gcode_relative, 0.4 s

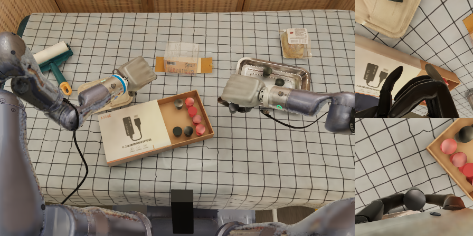R 386 -132 97, -8 3 -100, 37 93 0, 22, tips -1 97 112, -16 119 139, -25 79 102, -36 79 79, -53 78 71. L 443 159 86, -15 -21 -97, 75 -66 3, 39, tips 35 90 118, 61 123 134, 54 77 86, 61 79 67, 72 81 52. Camera -3 -1 860, 41 4 -91, 7 -100 -2

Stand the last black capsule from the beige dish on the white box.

T1 G91 G1 X1.4 Y-0.8 Z0.1 A0.1 B0.0 C-0.5 S0.0
T2 G91 G1 X0.5 Y7.2 Z0.4 A3.6 B-1.5 C-0.8 S46.9
